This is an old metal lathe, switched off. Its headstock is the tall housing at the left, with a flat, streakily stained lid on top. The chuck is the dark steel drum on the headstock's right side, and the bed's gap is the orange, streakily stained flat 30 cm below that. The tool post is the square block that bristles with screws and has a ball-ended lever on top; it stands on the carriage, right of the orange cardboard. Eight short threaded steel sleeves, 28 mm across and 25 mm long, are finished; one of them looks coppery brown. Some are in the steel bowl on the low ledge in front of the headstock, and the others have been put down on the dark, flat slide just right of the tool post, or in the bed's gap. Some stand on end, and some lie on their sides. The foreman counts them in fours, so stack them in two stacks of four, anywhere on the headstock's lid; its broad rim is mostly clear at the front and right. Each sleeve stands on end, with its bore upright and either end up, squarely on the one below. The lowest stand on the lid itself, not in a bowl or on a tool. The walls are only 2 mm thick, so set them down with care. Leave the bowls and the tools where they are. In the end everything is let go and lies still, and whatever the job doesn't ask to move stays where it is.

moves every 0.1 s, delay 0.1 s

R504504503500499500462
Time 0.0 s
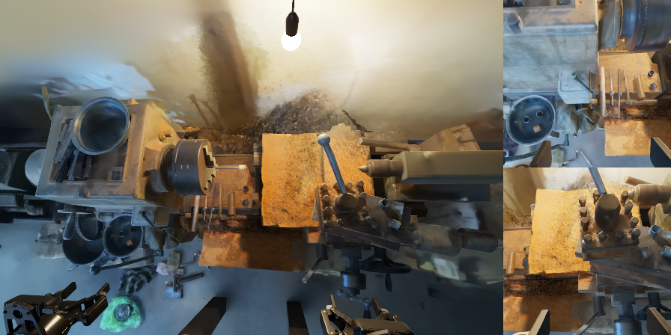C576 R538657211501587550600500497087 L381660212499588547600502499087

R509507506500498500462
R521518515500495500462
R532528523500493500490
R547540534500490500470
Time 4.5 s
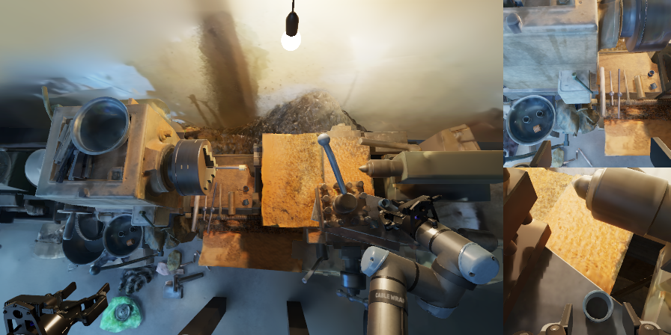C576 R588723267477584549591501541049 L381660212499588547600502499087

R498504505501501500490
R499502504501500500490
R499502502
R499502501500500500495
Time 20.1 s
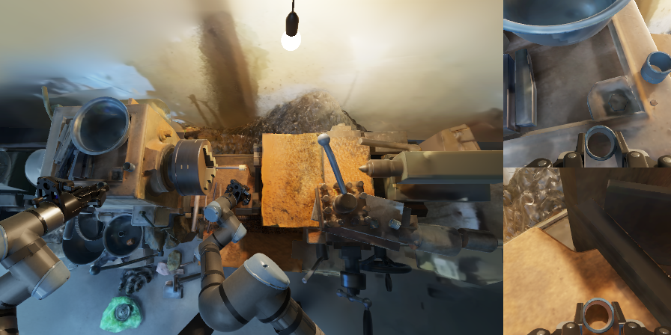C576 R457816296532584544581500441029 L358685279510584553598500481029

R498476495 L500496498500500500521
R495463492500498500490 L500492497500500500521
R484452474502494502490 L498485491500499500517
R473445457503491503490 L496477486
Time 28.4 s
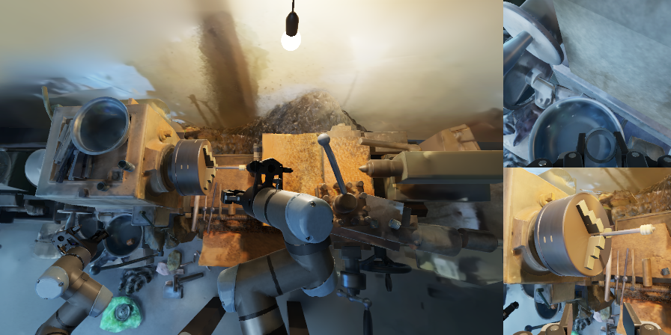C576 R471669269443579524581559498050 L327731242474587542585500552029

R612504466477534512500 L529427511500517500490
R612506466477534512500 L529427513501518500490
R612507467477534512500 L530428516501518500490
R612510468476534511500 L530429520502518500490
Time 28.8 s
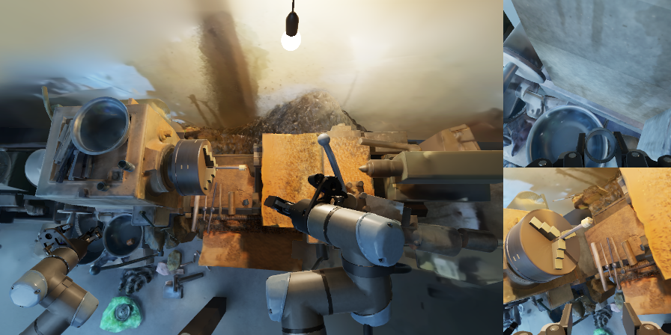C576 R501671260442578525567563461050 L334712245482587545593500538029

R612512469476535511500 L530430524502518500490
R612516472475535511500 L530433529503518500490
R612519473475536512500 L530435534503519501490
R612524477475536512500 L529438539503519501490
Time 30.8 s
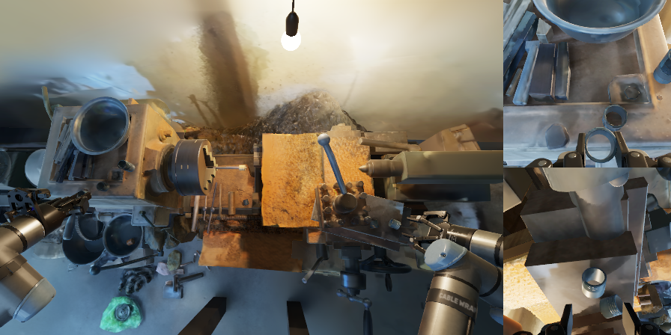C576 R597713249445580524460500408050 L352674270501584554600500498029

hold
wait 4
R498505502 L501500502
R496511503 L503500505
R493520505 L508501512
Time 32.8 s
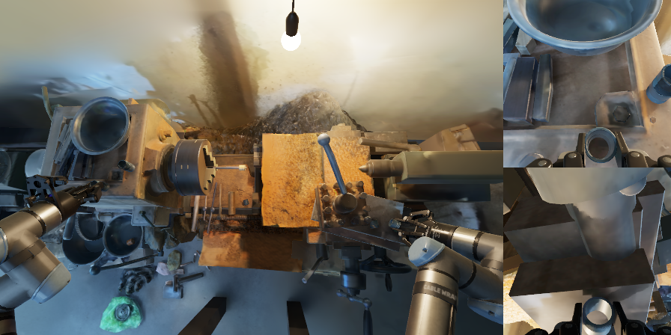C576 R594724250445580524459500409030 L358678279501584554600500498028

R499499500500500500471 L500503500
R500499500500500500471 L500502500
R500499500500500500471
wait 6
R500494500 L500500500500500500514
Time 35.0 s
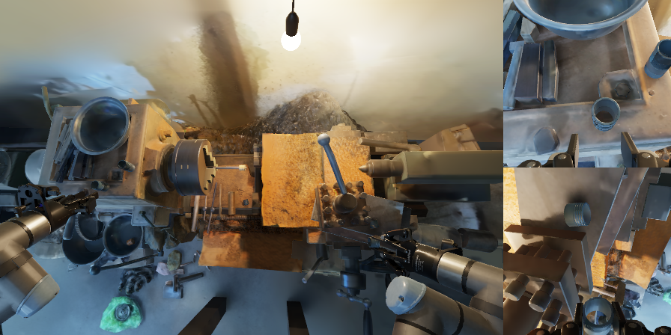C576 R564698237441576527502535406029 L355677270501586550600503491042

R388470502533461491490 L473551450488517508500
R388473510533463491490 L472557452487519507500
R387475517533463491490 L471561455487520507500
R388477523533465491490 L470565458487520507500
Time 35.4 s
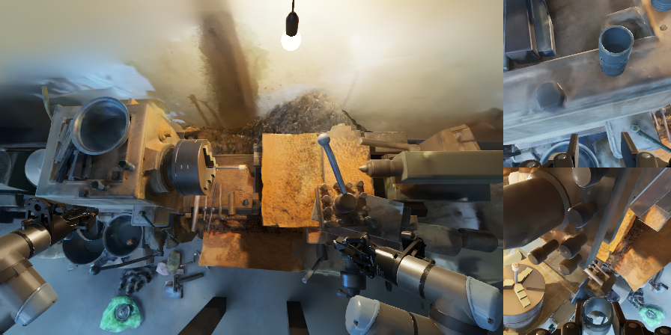C576 R538690237438573528533557425029 L349688258502591541597508477042

R388478528533465491490 L470568461487521506500
R388480532532466491490 L470570465487521505500
R389481536532467491490 L470571467487521505500
R389482539532468491490 L470572470487522504500
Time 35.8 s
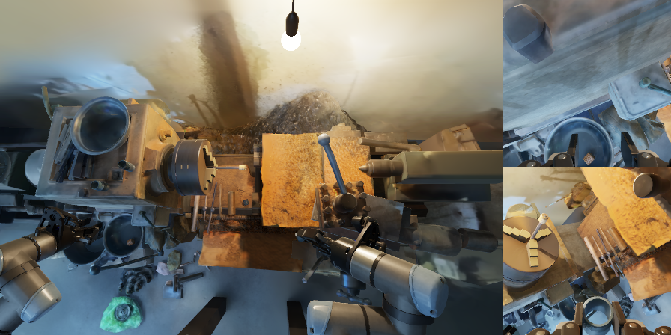C576 R508684244434570529558571460029 L341706248504596529590509458042

R389483541532469491490 L470573472487522504500
R390483543532469490490 L471573474486522504500
R390483544532470490490 L472574476486522503500
R390484545532470490490 L473575478486523503500
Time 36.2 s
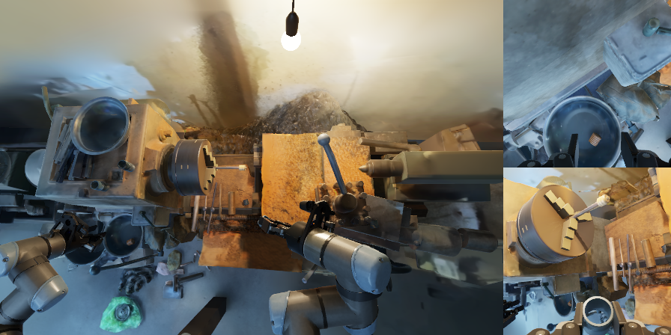C576 R481679254432567530569572497029 L334724241505598517581506441042

R390485546532471490490 L474575479486523503500
R390486547532472489490 L476576480486523503500
R390486547532472489490 L477577481486523504500
R390487547533473488490 L480578483485523504500
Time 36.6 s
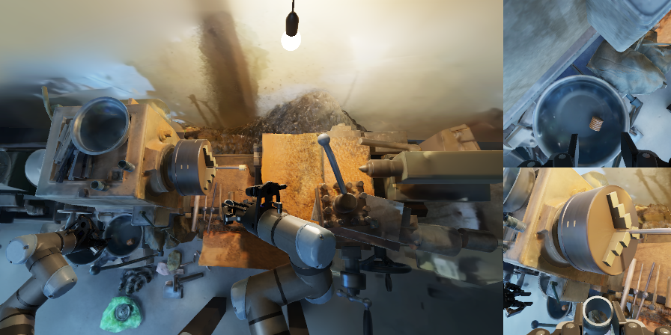C576 R459676264430565531572564528029 L328740237505600506570501428042

R390487547533473488490 L483578485485523505500
R390487547533473488490 L487579487484522505500
R391487547533473488490 L490579488484522505500
R391488547533474487490 L492575489486519505500
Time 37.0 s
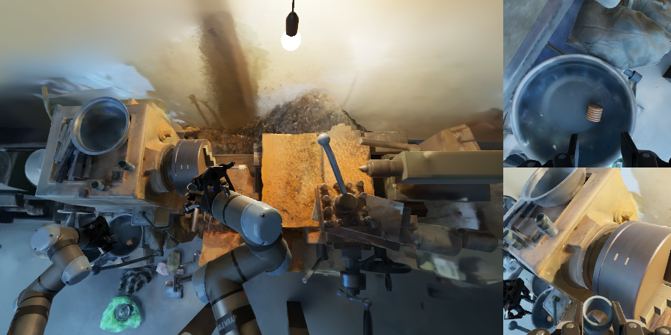C576 R429672276429563532566542563029 L324761233500600491553493416042

R392488547533474487490 L494571490488517505500
R400490543530476488490 L495561492491512504500
R409492539528479489490 L497553493493509503500
R427495531522483491490 L498541495496506501500
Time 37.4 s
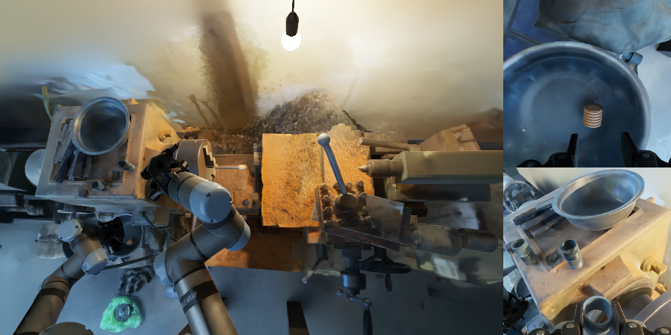C576 R404668287428561534553516583029 L322777231495598482542486410042

R443497524517487493490 L499530497497504501500
R463499516511492495490 L500519498
R478501509507495497490 L500511499
R488502505503497498490 L500506499
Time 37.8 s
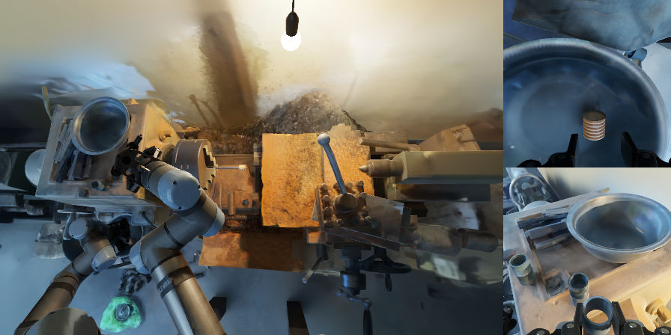C576 R392667292428560535546503589029 L322784230493598480540485410042

R494503503 L500503500
R497503501
R498503501
R498503500
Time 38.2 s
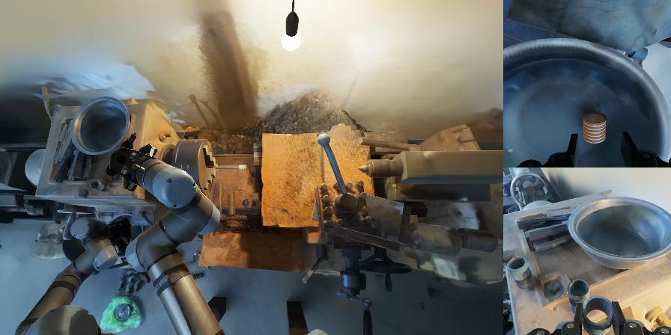C576 R390667293428560535544500590029 L322785230493598480539484409042

R499502500
hold
hold
hold
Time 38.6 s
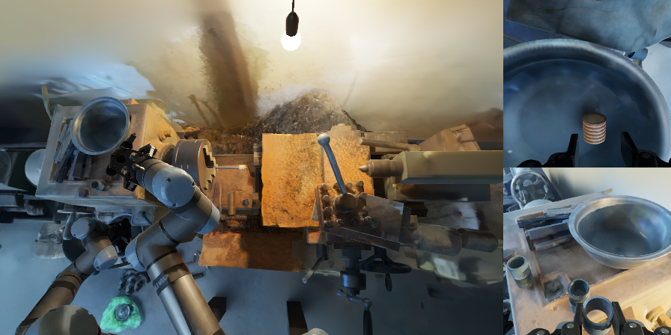C576 R390667293428560535544500590029 L322785230493598480539484409042

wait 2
R497500500 L499506499
R493500501 L499512498500501500500
R483500501 L499521497
R473501502 L498528496
R468503503 L499529496
R465505503 L499527496
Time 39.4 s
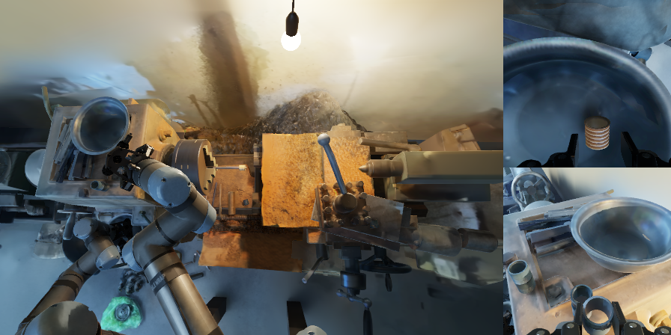C576 R386668293428560535544500590029 L322790230493598480538484409042

R469508503 L499523496
R473510502 L499519497
R481511501 L500513497
R487511501 L500508498
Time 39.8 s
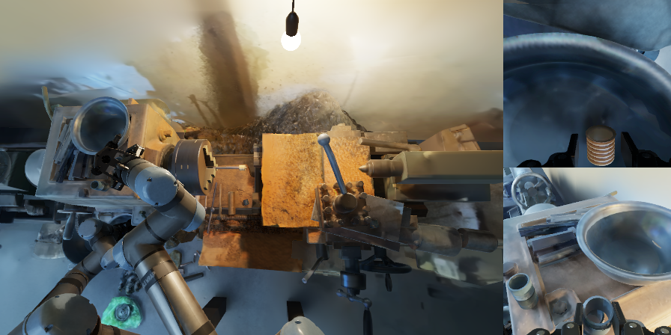C576 R378670294428560534544500590029 L321795229493598480538484409042

R492510501 L500505498500500499460
R495509501 L500502498500500499460
R497507501 L500502498500500499460
R498505500
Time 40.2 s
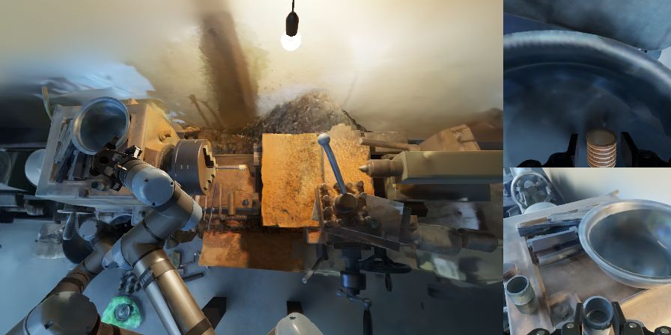C576 R376671294428560535544500590029 L321795229493598480538484409029

R499504500 L500501499500500500471
R500503500 L500501499500500500471
R500502500 L501501499500500500471
R500502500
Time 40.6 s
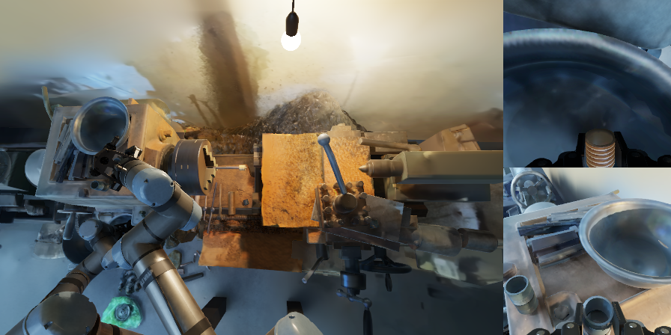C576 R376672294428560535544500590029 L321795229493598481538485409029

hold
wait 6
R500501500500500500517 L501498499
R500501500500500500517 L501495499
R503497499500500500517 L501488499
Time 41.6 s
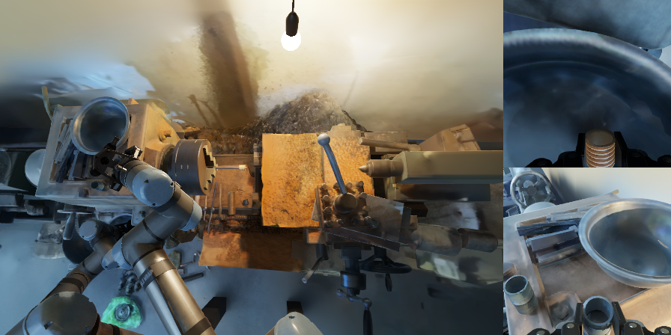C576 R376672294428560535544500590029 L321795229493598481538485409029

R506492497500500500517 L500481499
R515489490499500500517 L499470500502499500490
R524482483499499501500 L499461500503498499490
R539494469497497503500 L497450501509495497490
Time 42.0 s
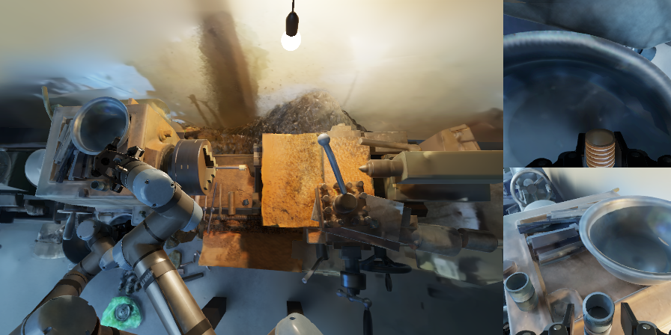C576 R377672293428561534544501590046 L321792229494598481538485409029

R551508456495496504500 L496441502513492495490
R560527446493494505500 L496434505519488493490
R566542439492494506500 L496428506524485491490
R568555436492493506500 L498425509527482490490
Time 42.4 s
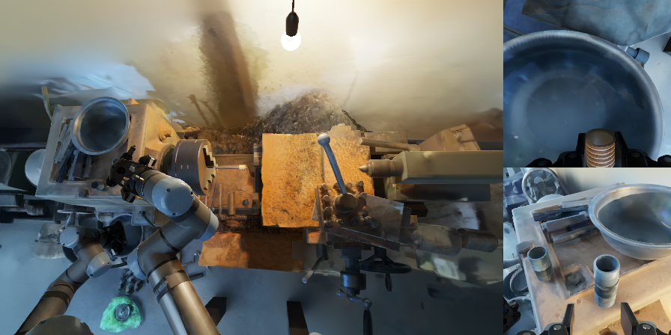C576 R390676282426560529540506591046 L321777230499600492544494411029

R568564436492493505500 L500422511530480489490
R567571438492494504500 L504420513530479489490
R565577441492494503500 L507418515531479489490
R562583446493494501500 L510417517530479489490
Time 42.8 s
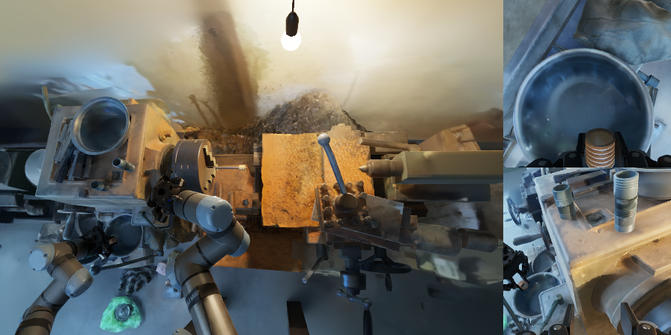C576 R404690269422559521536514592046 L321761232507599514557508418029

R559587451493495500500 L512416519530479489490
R555593457494495498500 L514416521529480488490
R552597463494496497500 L516416522529480488490
R547604471494496494500 L517416523529481487490
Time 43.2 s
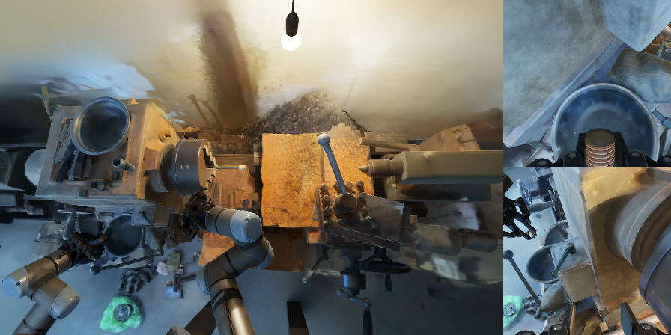C576 R420714256422561513531520593046 L324739237511590543573522435029

R543607478494496492500 L518416524529481486490
R537611487493497489500 L519416525529482485490
R533613493492497486500 L519416525528483484490
R529615501491498483500 L520417527528484484490
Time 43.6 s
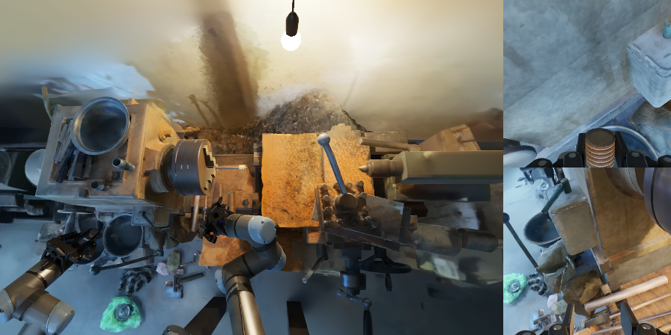C576 R429737252426566508530523593046 L327721243512577562583526452029

R526617507490499480500 L520417528528485483490
R524616515488500476500 L520418531528486482490
R522615522487501473500 L521419532528487481490
R525609531482504469500 L522420535528488480490
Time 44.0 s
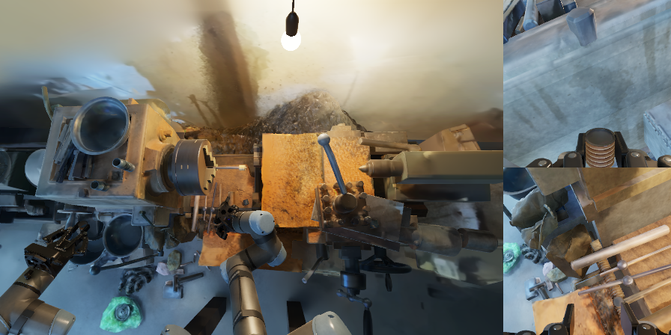C576 R436766253437578501533525591046 L331701250512559580592523469029

R528604538479507465500 L522421536528489480490
R535591547475513462500 L523426536527491480490
R541579553473517459500 L522431536526493480490
R542560553475520460500 L520440532522495483490
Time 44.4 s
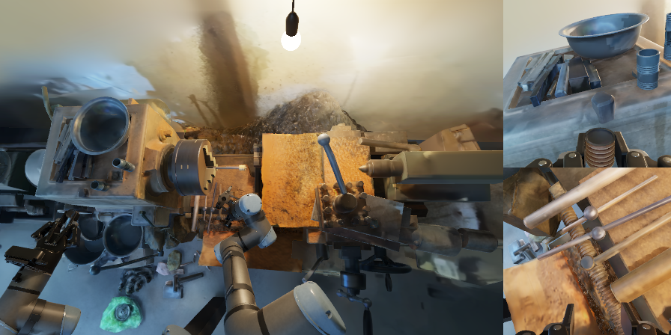C576 R442792261462592489546529584046 L336683259510536593598513484029

R543545551477521462500 L518449528519496485490
R536529541482518469500 L515461521515498489490
R529518533487514476500 L511471516511499491490
R520509522492510484500 L508481510507499494490
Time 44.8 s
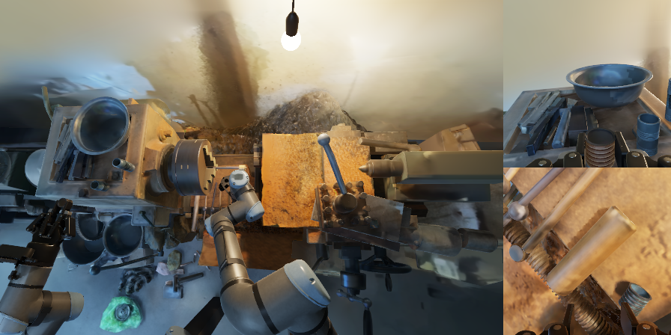C576 R451805273489596475568526569046 L340670266510519598599503489029

R512504514495506491500 L505489506504500497490
R506501509498503495500 L503494504
R503499505 L501497502
R501499504 L501498501
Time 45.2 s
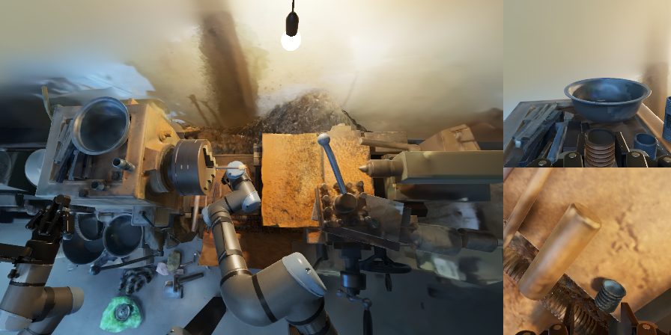C576 R455807277497595470574522563046 L341666267510514598599500489029

R500498503
R500498503
R500499502
hold
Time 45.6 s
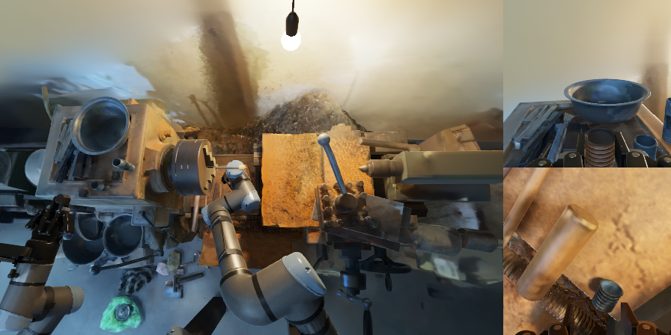C576 R455807277498595470575521563046 L341666268511514598599500489029

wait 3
R500503499499503498500 L503500502
R501506499498507496500 L506500504
R502514499497515491500 L514500510
R503521500497523486500 L522500516
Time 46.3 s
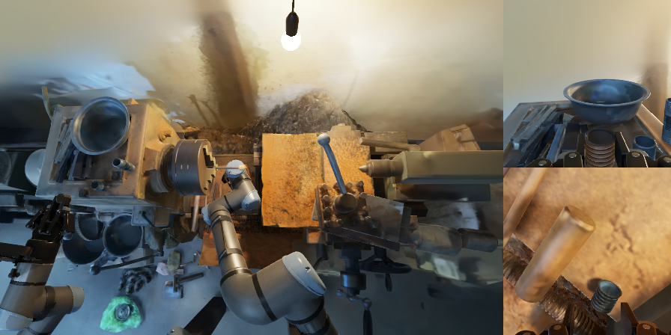C576 R456807278499595469577520560046 L342666268511514598599500489029

R503524500497525484500 L530502522
R503524500497525483500 L536504526
R503520500497521486500 L536505526
R502517500498517488500 L534506524
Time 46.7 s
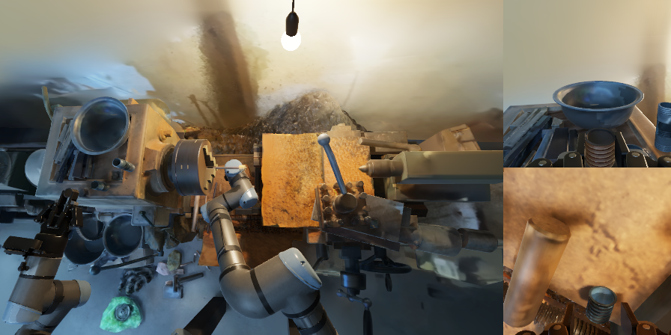C576 R457812278504594467589512545046 L348666273511514598599500489029

R501513500499513491500 L528507520
R501510500499510493500 L523509516
R500507499499506495494 L516510512
R500504499500504497494 L511511509
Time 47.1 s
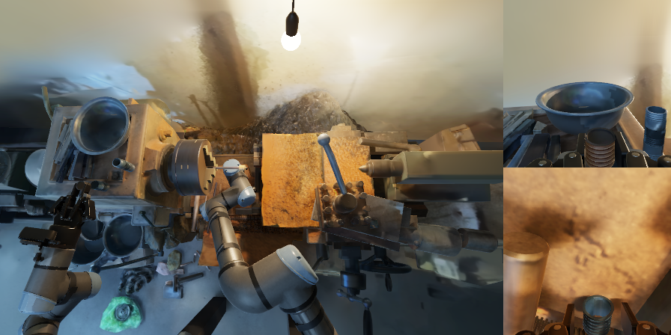C576 R457816278507593465594505533046 L356668278511514598599500489029

R500502499500502498460 L507510506
R499500499500501499460 L504510503
R499500499500500500460 L502507502
R499500499500500500460 L501506501
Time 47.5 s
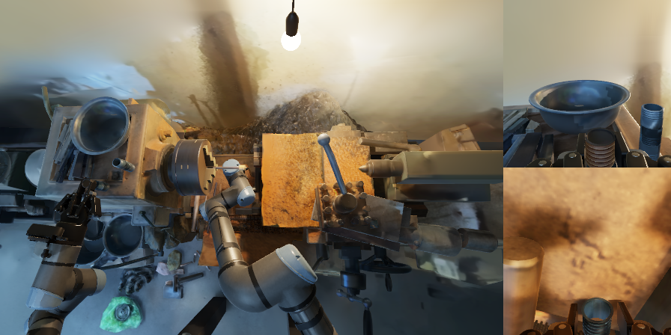C576 R457816278508593465595503531036 L358670279511514598599501489029

R500500499500500500468 L501504500
R500500500500500500471 L500503500
R500500500500500500471 L500503500
R500500500500500500471 L500502500
L500502500
hold
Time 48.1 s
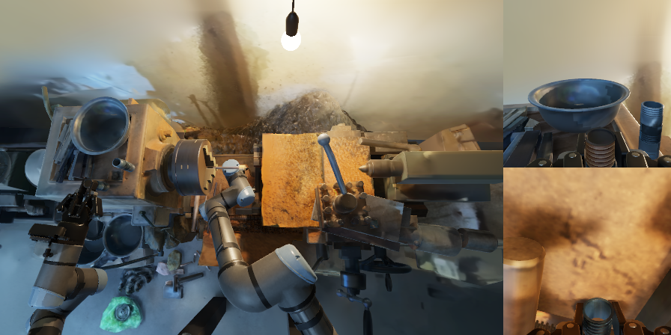C576 R457816278508593465595503531029 L358671280511514598599500489029

hold
hold
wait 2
R500497500500497502490 L500500500500500500521
R500495500500495504490 L500500500500500500521
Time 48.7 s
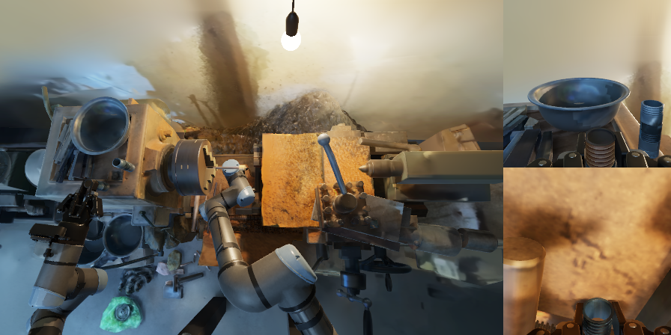C576 R457816278508593465595503531029 L358671280511514598599500489029

R499489500501488508490 L500498498500500500521
R498482500501483512490 L500497497500500500521
R495474500503474518490 L499494494500500500517
R492467499505468522490 L498491490
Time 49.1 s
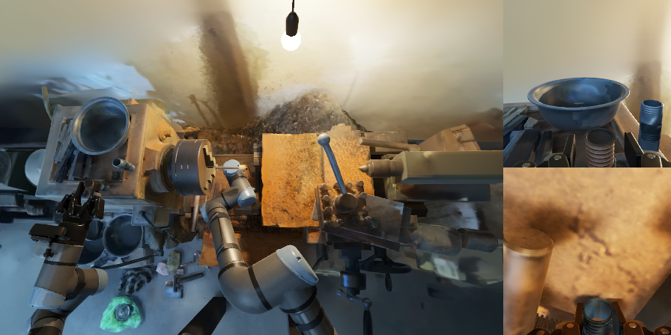C576 R457815277506594466592508539029 L358671279511514598599500489049

R479470487510465527490 L497488486
R467474477515465531490 L496486482
R457470462521469535490 L492485477497500500500
R450464451526472539490 L489485473495499500500
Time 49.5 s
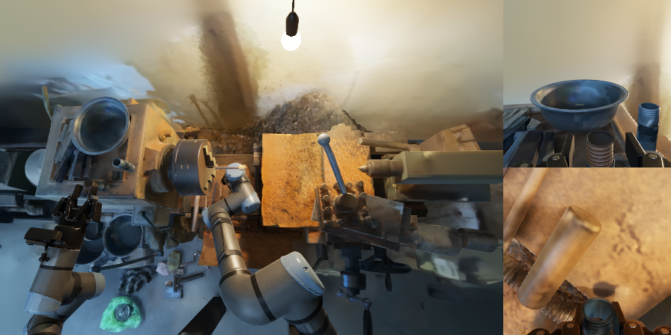C576 R453808275494596472574523563029 L357668276511514598599500489050

R456443447527478541490 L481488469490499501500
R464424446526483542490 L474491466485499501500
R473406452524488540490 L466497464480499501500
R480393458521491538490 L460501462476499501500
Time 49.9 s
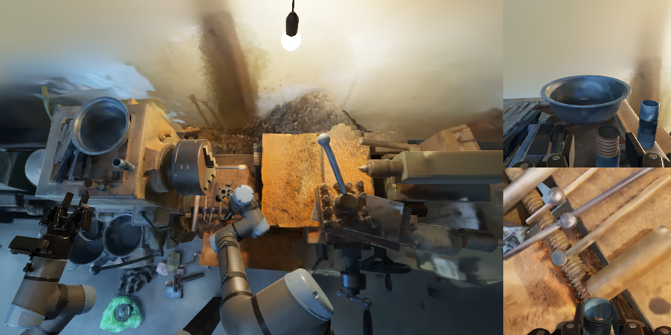C576 R441795262462592490549529582029 L352665269510524597600499490050

R484385467519494534490 L455504460474499501500
R485380474517495532490 L453506459472498502500
R483378483516496528490 L451507458471498502500
R481377489515497526490 L451508458470498502500
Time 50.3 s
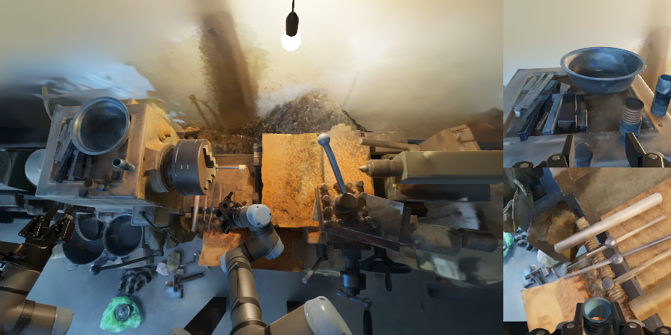C576 R437771255440580500538528588029 L342667261508542590600498492050

R478377497514498523490 L451509458469498502500
R475377503513499521490 L450509458469498502500
R471379510513499519490 L451509459469498503500
R469380515513499517490 L452508460470498503500
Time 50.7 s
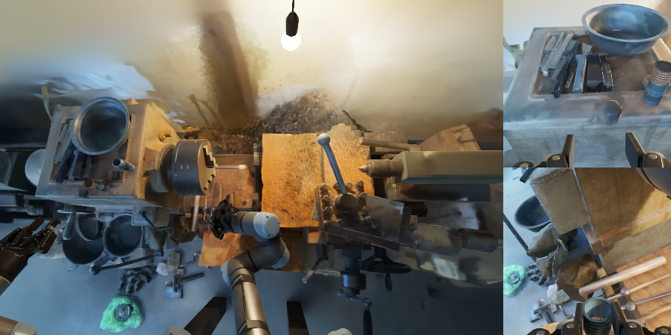C576 R432742254426567507531525592029 L330669251505563577600498495050

R464382524513500515490 L455508463473498502500
R461384529513500514490 L459507466475498502500
R457387537513500513490 L465506471479498502500
R455390543513500512490 L470505476482498502500
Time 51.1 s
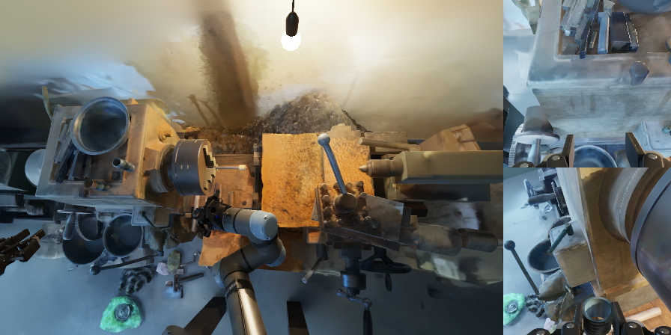C576 R424715259418555513528519594029 L319671242503580560600499497050

R452395549513500510490 L477504482487499502500
R450398554513501509490 L483502487490499501500
R449403558512501508490 L489501491494500501500
R448407561512501508490 L493500495496500500500
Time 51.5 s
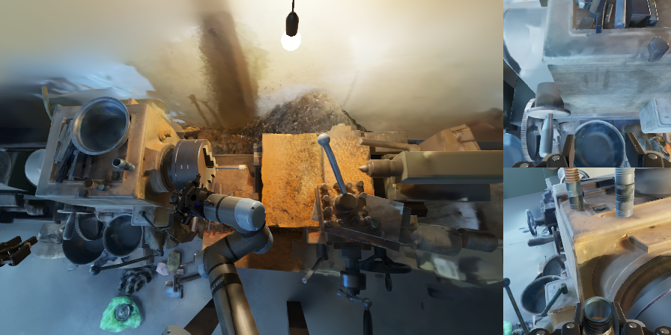C576 R411687272413545520527510596029 L313672237501587549600500498050

R451417559511501507490 L496500497
R455426555510501506490 L498500498
R464442544508501504490
R472455535506501503490
